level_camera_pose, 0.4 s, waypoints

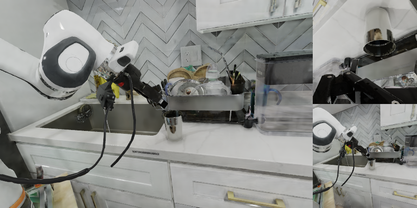R -11 170 496, 60 75 29, -44 0 90, 88. Camera 323, -4 33 94, 99 12 0
R497543374560575529456500590088

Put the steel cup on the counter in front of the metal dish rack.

done
